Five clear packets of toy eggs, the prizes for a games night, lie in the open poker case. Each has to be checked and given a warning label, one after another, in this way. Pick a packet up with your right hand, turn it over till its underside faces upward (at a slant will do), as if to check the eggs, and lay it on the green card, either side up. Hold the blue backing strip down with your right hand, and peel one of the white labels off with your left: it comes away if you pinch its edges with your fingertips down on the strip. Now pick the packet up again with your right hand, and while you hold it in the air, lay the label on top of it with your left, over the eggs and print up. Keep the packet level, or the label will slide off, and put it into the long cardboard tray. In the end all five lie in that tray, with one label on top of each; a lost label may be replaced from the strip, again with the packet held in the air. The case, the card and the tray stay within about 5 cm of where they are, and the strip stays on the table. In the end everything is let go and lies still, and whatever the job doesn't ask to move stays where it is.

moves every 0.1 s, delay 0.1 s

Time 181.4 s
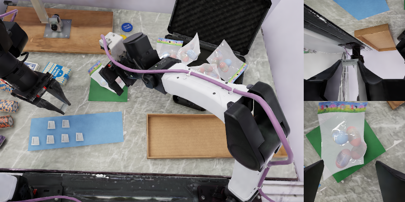C565 R480659339435566539551499586087 L451639299545587478545499590025

R500503498
R500504498
R501504499
R501504499
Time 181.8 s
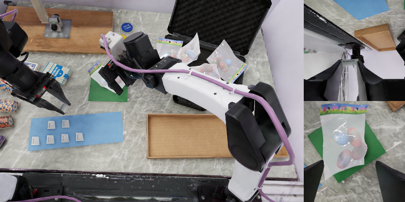C565 R480658339434565539551500586087 L451639299545587479545499590025

R501503499
R501503499
R501503499
R501504499
R501503499
R498511500
R495518502499499499500
R491527504
R487537505
R485544506
R485542507
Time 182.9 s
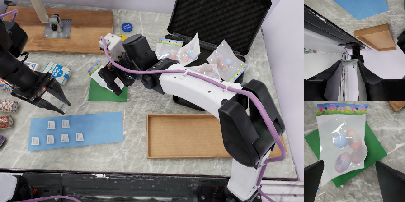C565 R478663340435565538550500586087 L451639299545587479545499590025

R485533507
R484526507
R486517505
R488511502
